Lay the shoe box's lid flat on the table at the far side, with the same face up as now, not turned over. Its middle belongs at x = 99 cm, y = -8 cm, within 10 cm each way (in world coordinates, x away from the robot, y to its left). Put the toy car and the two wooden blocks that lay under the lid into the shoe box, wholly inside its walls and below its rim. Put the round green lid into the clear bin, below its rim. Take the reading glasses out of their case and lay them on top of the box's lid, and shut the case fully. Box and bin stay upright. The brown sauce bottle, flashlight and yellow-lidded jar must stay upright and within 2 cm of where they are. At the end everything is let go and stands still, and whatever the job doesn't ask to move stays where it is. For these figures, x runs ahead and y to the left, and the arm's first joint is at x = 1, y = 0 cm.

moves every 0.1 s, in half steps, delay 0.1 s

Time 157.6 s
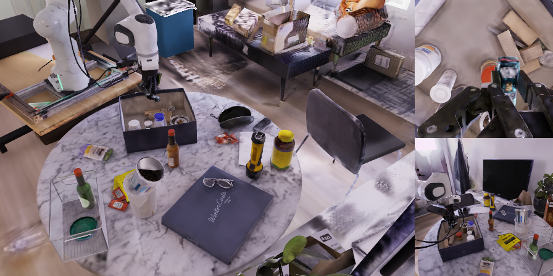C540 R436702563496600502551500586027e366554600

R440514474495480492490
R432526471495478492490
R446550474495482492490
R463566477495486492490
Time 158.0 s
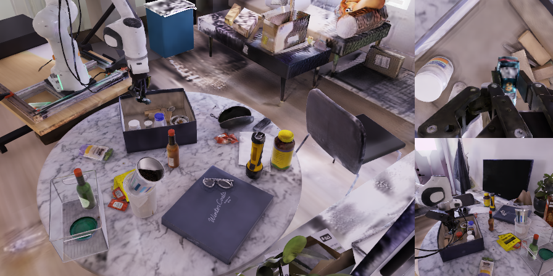C540 R426706561497600502543499590027e364554598

R479582481494490494490
R495596480494494496490
R505602480494496498490
R511598481494498498490
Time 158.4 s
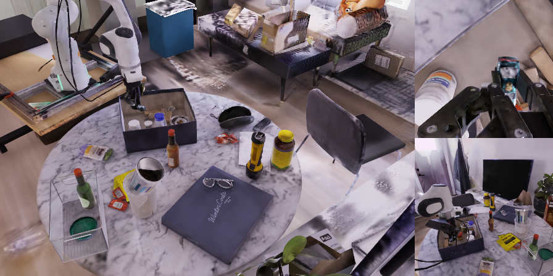C540 R421717561499600503540498591027e372557596

R518584477494498498490
R522570475494498496490
R524558476494498496490
R524548478494500496490
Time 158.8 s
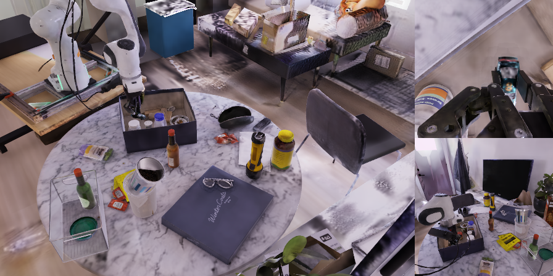C540 R420728561498600502540499592027e382563592

R523540480496500494490
R521534481496500494490
R521528481496500494490
R519526481494500496490
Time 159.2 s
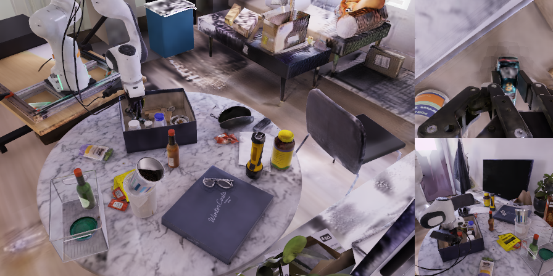C540 R421732560498600502540499592027e386567589

R519526481494500496490
R521528483494500494490
R519524485496500494490
R519518485496500494490
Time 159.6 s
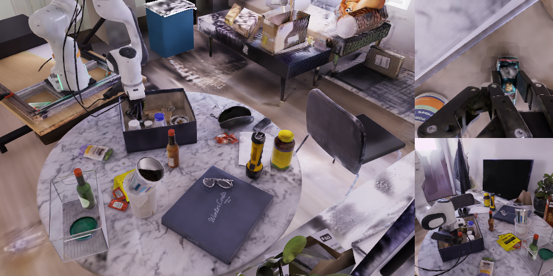C540 R421735560498600502540499592027e388569588

R517512483496500496490
R519508483494500496514
R519506483494500496513
R517506485494500496513
